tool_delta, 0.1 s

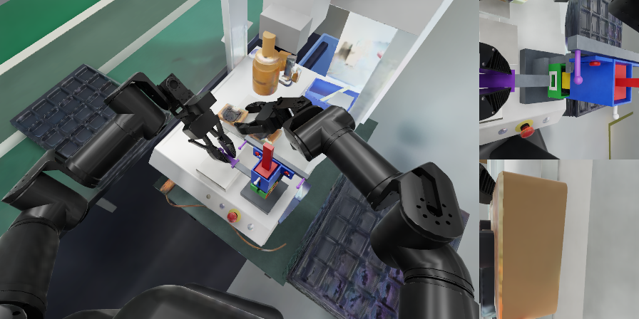R 7 652 467, -69 59 42, -51 1 -86, 65. L -31 615 307, 60 64 -47, -62 0 -79, 16. Camera 711, 0 90 44, 100 0 0

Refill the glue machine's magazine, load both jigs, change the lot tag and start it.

R496508494500500500485 L500500500500500500484
